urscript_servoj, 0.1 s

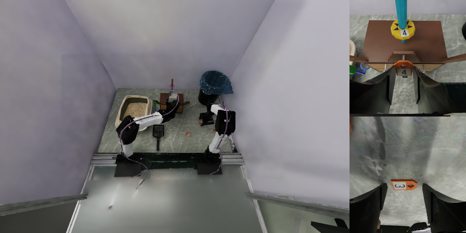R joints -5 110 68 -48 1 79, 328 -301 13, 0 -1 -100, -99 -11 0, 70. L joints -52 107 78 2 -46 -20, 403 -15 189, 94 -3 -33, -3 -100 0, 31. Camera -164 2 957, 50 -5 -86, -2 -100 4
servoj([-0.0846, 1.9158, 1.1856, -0.8299, 0.0095, 1.3735]) # right
rq_move(48) # right
servoj([-0.8993, 1.8716, 1.3590, 0.0296, -0.7990, -0.3430]) # left
rq_move(163) # left

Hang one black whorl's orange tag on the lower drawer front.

servoj([-0.0843, 1.9183, 1.1752, -0.8181, 0.0086, 1.3730]) # right
rq_move(152) # right
servoj([-0.8916, 1.8791, 1.3491, 0.0684, -0.7922, -0.3372]) # left
rq_move(197) # left
